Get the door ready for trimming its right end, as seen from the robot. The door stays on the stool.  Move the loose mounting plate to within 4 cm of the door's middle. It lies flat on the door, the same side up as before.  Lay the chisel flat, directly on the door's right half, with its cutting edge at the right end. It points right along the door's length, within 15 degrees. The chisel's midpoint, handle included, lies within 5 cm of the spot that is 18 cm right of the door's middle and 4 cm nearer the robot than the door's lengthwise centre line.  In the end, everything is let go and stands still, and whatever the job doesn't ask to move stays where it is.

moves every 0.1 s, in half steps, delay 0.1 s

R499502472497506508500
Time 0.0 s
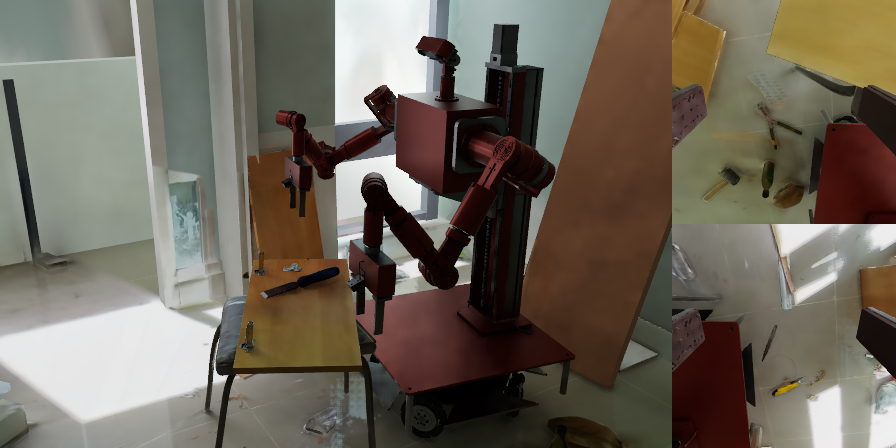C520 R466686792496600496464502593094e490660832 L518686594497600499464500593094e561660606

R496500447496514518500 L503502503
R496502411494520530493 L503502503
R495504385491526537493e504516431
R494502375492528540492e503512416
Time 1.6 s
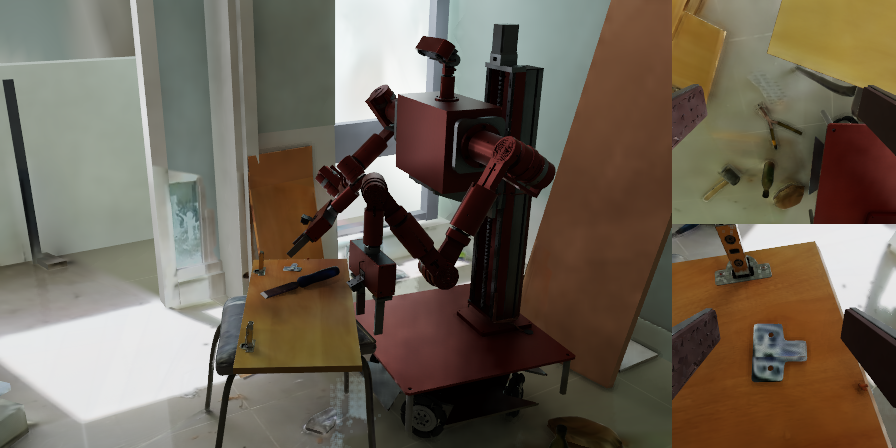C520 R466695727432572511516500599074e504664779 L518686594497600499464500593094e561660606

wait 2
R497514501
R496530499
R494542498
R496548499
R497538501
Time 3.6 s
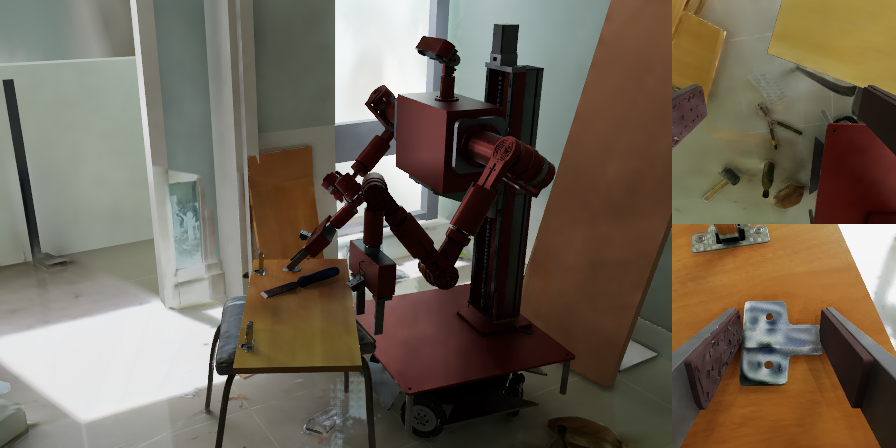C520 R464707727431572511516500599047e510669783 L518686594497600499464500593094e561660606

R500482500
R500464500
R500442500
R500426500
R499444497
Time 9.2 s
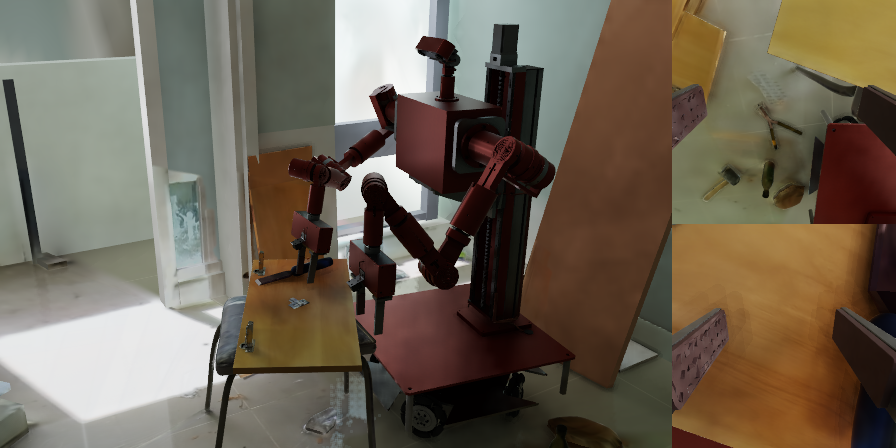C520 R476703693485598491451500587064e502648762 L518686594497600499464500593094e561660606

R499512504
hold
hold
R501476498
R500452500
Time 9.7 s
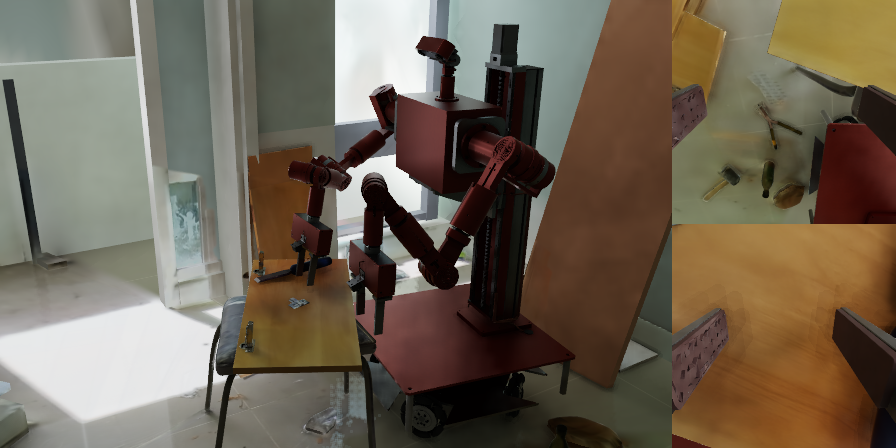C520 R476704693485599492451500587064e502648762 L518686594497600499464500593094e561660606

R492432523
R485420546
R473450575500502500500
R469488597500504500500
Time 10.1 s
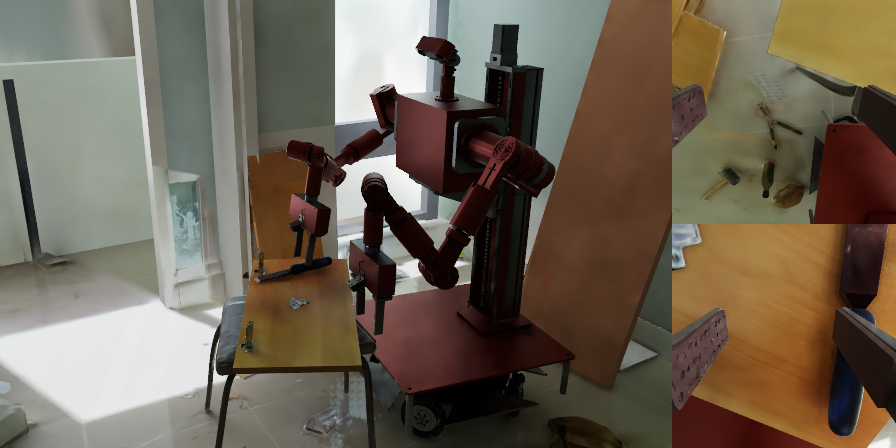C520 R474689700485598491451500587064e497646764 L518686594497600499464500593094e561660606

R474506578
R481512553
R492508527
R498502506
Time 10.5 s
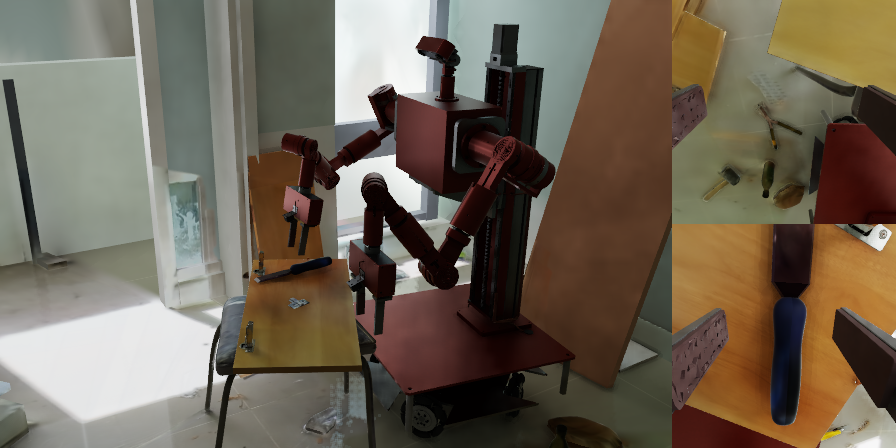C520 R469690714484598491452500588064e493651775 L518686594497600499464500593094e561660606

hold
hold
R502520501500504500500
R504540501
R506558502500504500500
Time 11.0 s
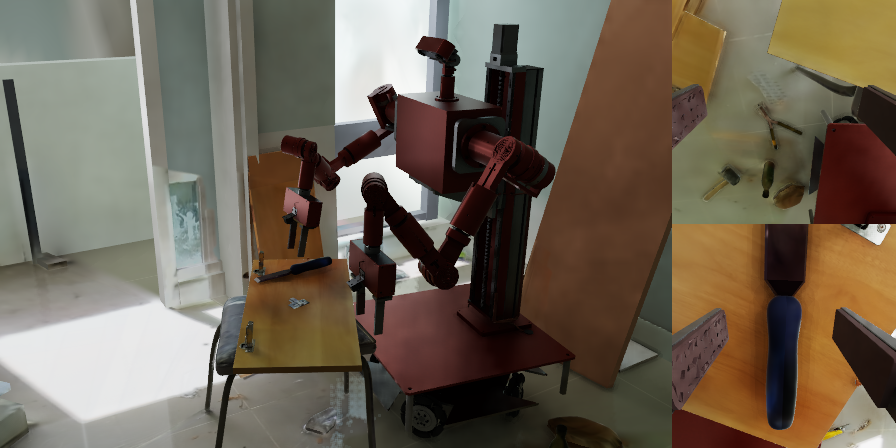C520 R469693715485598491453500588064e494653776 L518686594497600499464500593094e561660606

R504566501500506500500
R502552501
R502538501
R502524501
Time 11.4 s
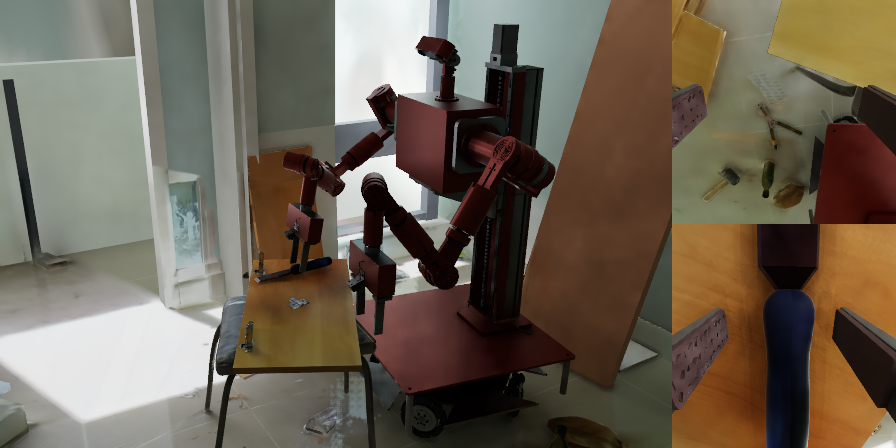C520 R470704714484598492456501590064e497658778 L518686594497600499464500593094e561660606

R499514502
R499508502500500500460
R500504500500500500460
R500500500500500500462
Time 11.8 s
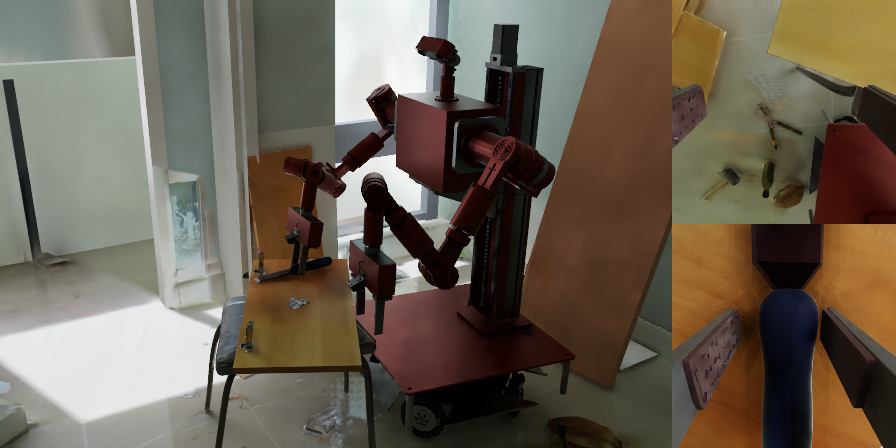C520 R470707715484598492456501590040e498659779 L518686594497600499464500593094e561660606

R500500500500500500477
R500500500500500500478
R500500500500500500478
R500472500
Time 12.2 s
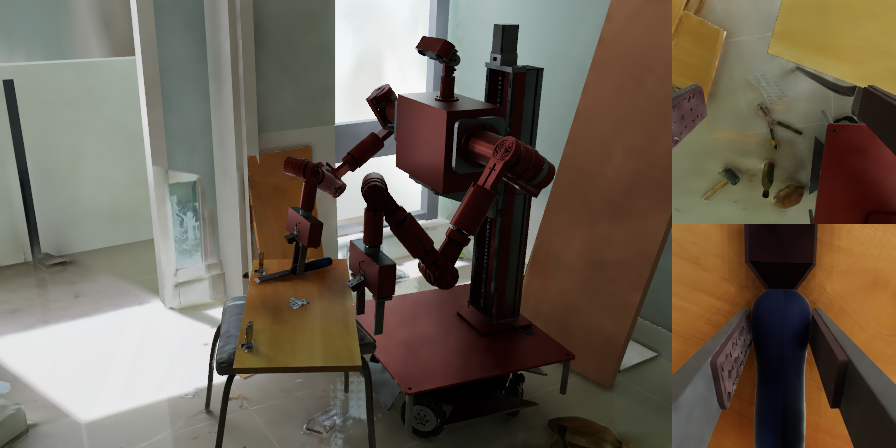C520 R470707715484598492456500590033e498659779 L518686594497600499464500593094e561660606

R500444500
R498412499
R500390500
R500420500
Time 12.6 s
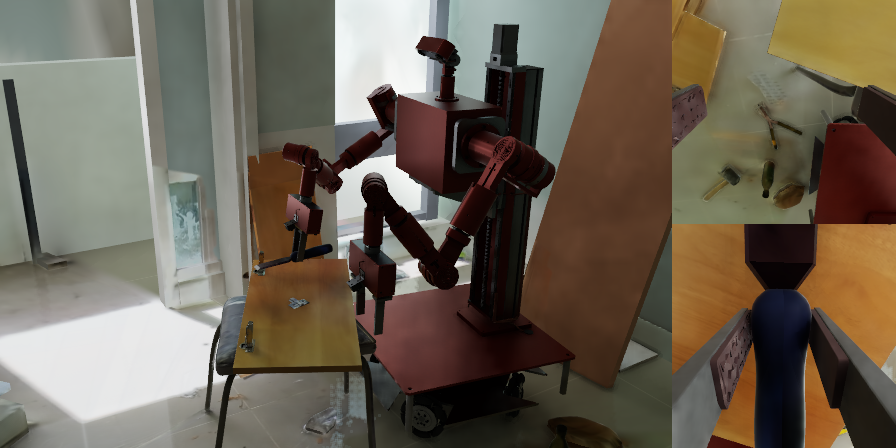C520 R470694716485599493456500590033e495654776 L518686594497600499464500593094e561660606

R499456497
R499480497
R500494500
hold
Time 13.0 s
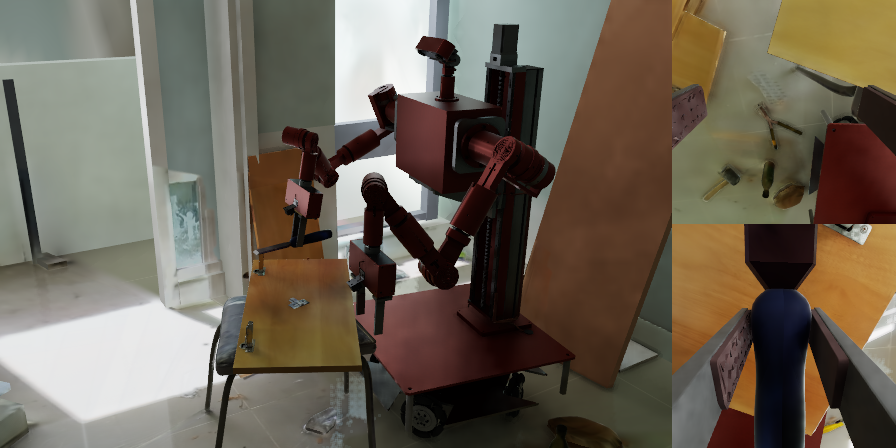C520 R470685715484598492456500590033e492649773 L518686594497600499464500593094e561660606

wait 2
R503500497500520500490
R508502496500538500490
R513502492500558500490
R515502493501576498490
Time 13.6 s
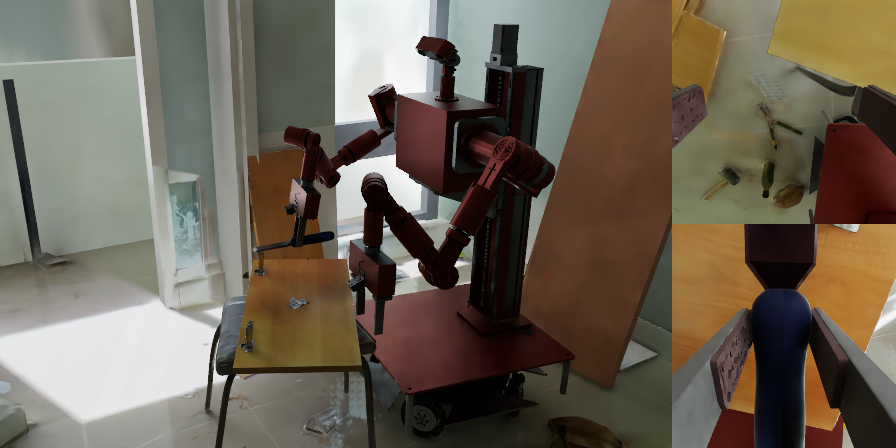C520 R471684715483598496477500597033e494648770 L518686594497600499464500593094e561660606

R518502492500580500490
R519504490500582500490
R519504490500584500490
R520502492500582500490
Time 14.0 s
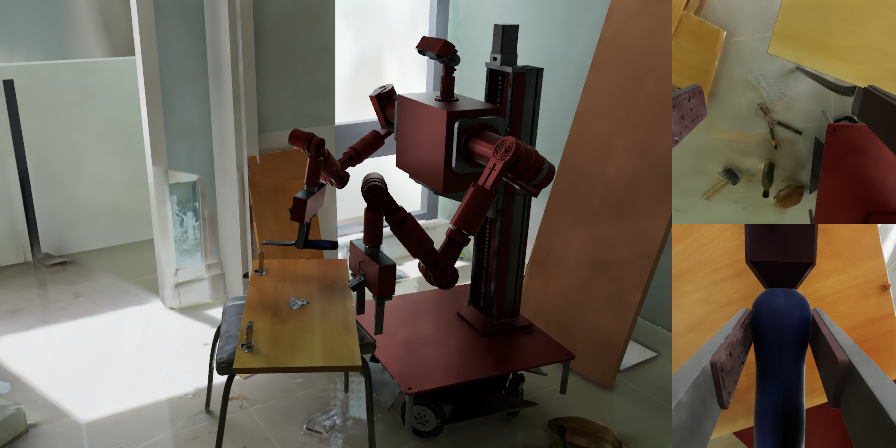C520 R474686713484598507539500592033e501646762 L518686594497600499464500593094e561660606

R518502492500582500490
R518502492501582498490
R517502494502584501490
R518502492500582500490
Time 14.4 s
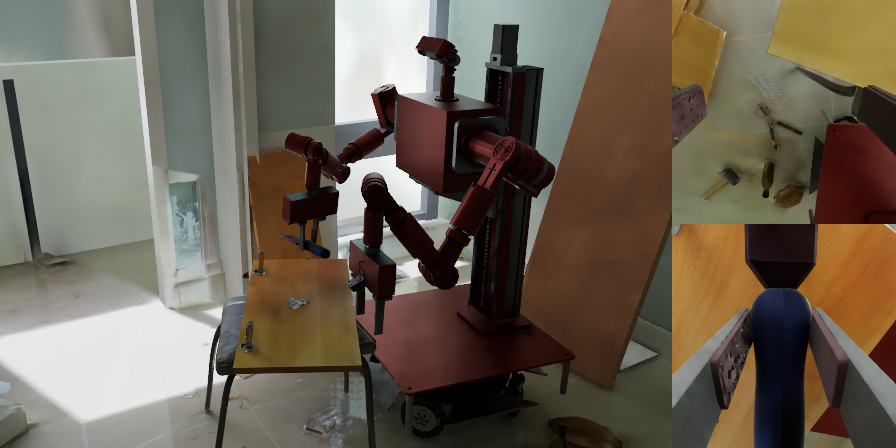C520 R479686711493598517591499541033e501640757 L518686594497600499464500593094e561660606

R512520491500566500490
R511542493501552498490
R507556498500528500490
R502566501500506500490
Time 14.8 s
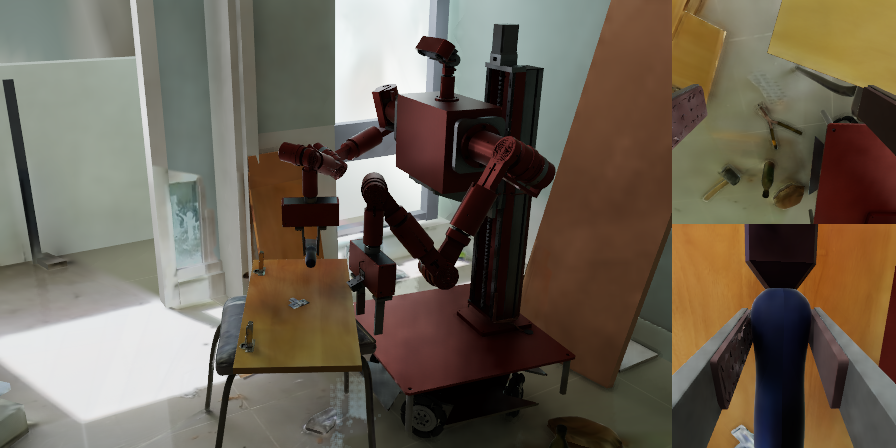C520 R481692710499598517600500505033e499638757 L518686594497600499464500593094e561660606

R502564501
R502558501
R500540500
R500522500
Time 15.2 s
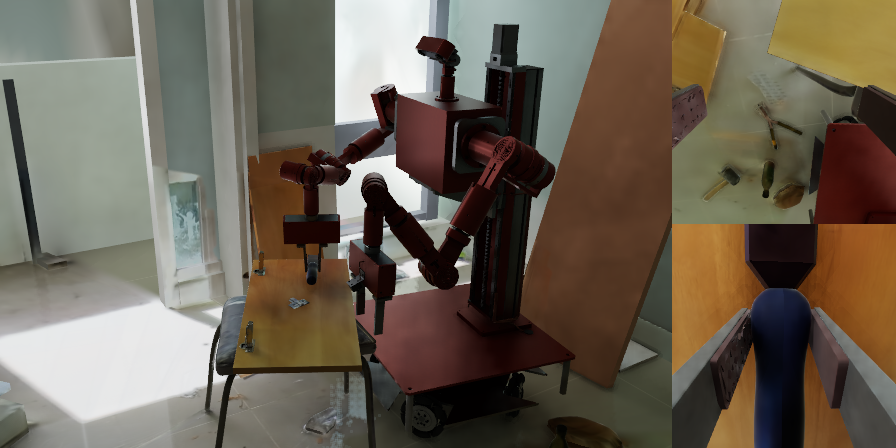C520 R482705709500598517600499503033e502642758 L518686594497600499464500593094e561660606

R500510500500500500523
R500506500500500500523
R500504500500500500513
hold
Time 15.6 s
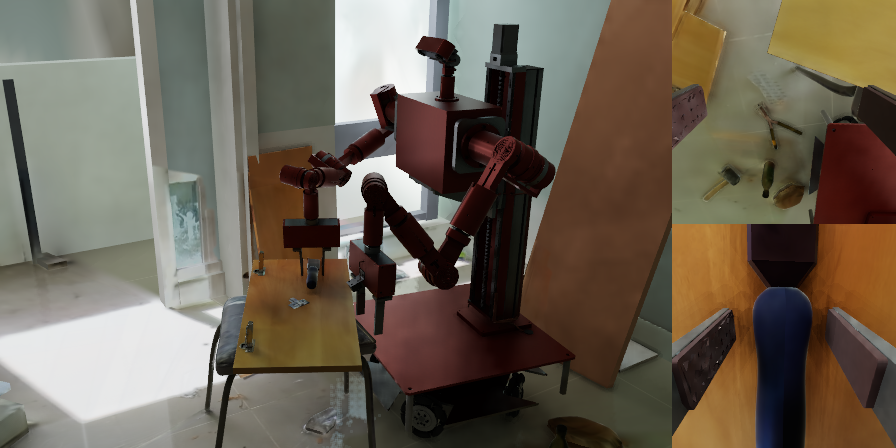C520 R482707709500598517600499503055e502643758 L518686594497600499464500593094e561660606

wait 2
R499478502
R500456500
R501428503
R504408506
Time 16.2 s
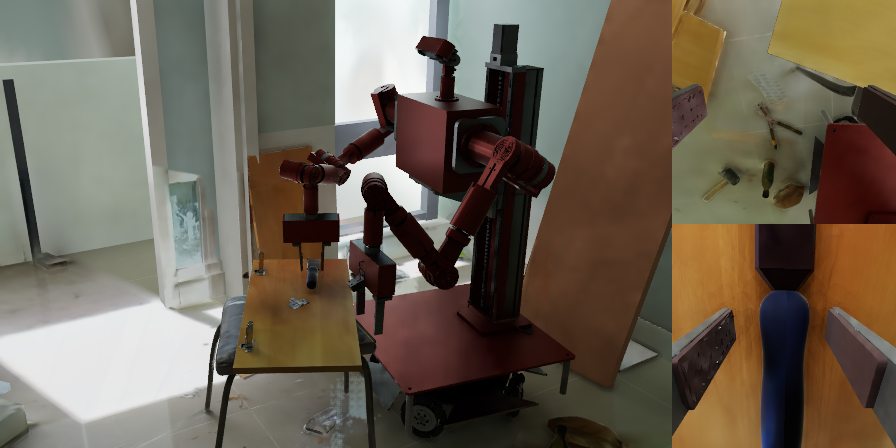C520 R482700710500598518600500503055e501642758 L518686594497600499464500593094e561660606

R513408522
R523414536
R522440538
R518462532
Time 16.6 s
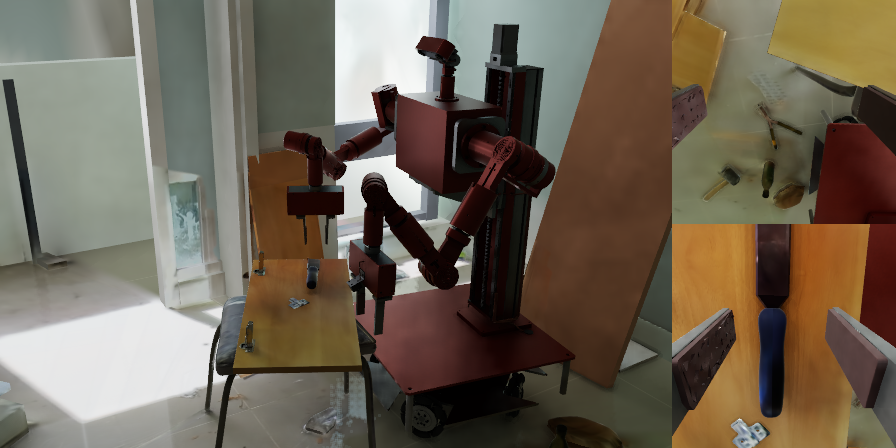C520 R485682715499598518600500503055e498638758 L518686594497600499464500593094e561660606

R511484517e511508498
R503498503e513506494
hold
hold
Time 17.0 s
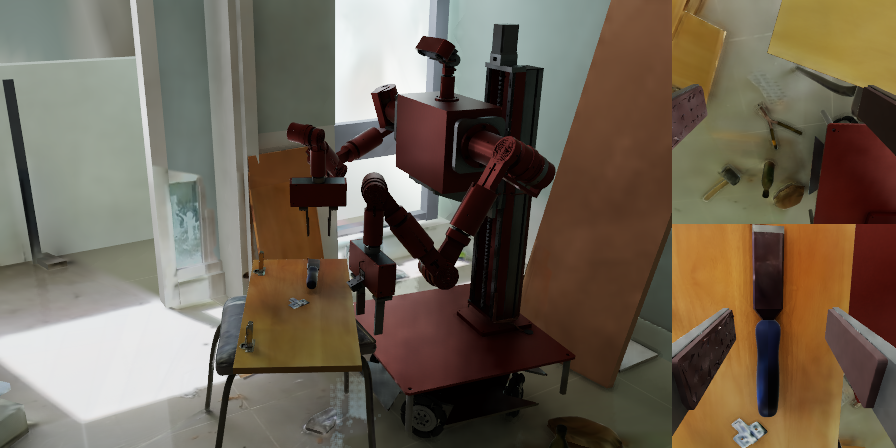C520 R487678718499598518600500503055e499639758 L518686594497600499464500593094e561660606

hold
hold
hold
hold
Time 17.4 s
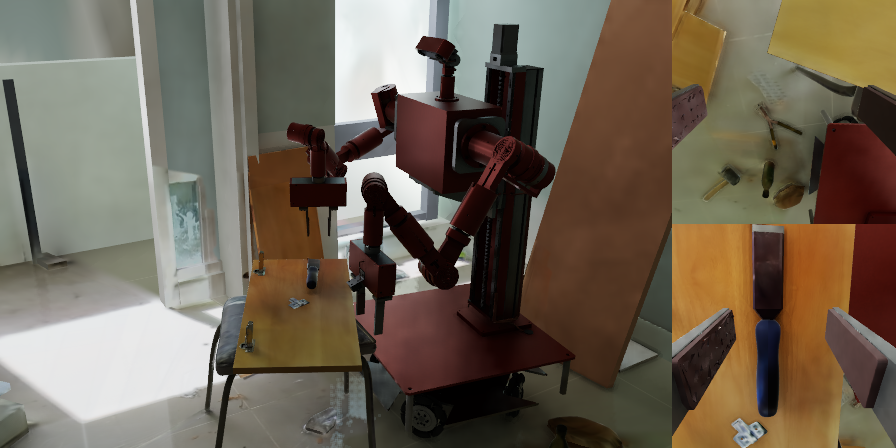C520 R487678718499598518600500503055e499639758 L518686594497600499464500593094e561660606

hold
hold
hold
hold
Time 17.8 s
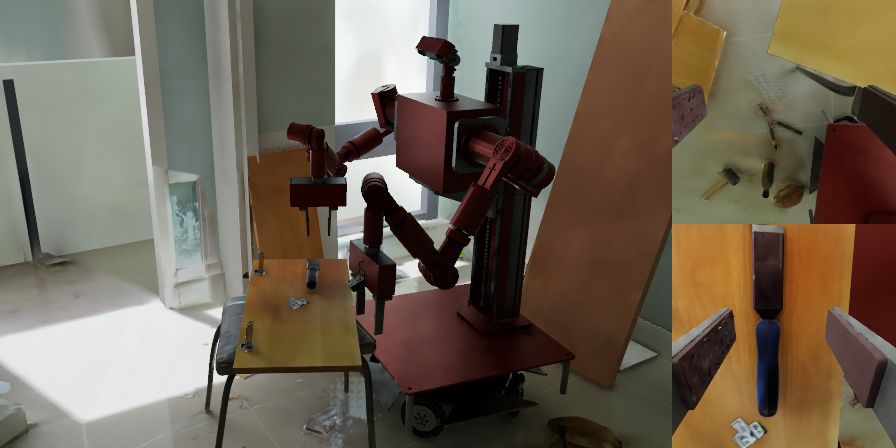C520 R487678718499598518600500503055e499639758 L518686594497600499464500593094e561660606

hold
hold
hold
hold
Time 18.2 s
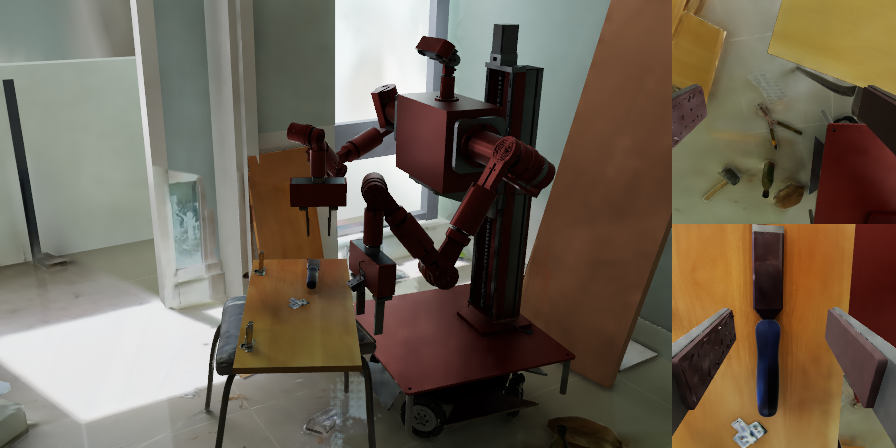C520 R487678718499598518600500503055e499639758 L518686594497600499464500593094e561660606

done
